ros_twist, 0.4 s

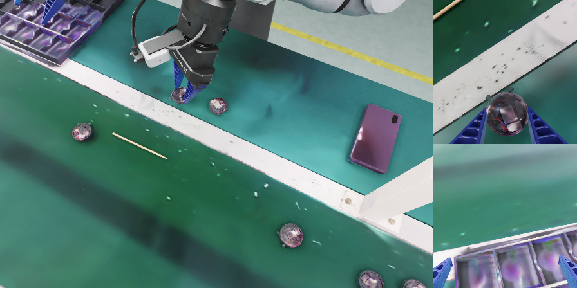R 439 -218 99, 81 13 -57, 15 -99 -1, 103. L 302 160 36, 41 -8 -91, -21 -98 -1, 41. Camera 500 492 535, -31 -33 -89, -74 67 1

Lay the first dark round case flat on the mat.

right_twist: {linear: {x: 0.000, y: 0.000, z: 0.000}, angular: {x: 0.00, y: 0.00, z: 0.00}}
right_gripper: {position: 0.103}
left_twist: {linear: {x: -0.035, y: -0.025, z: -0.019}, angular: {x: 0.00, y: 0.01, z: 0.00}}
left_gripper: {position: 0.028}
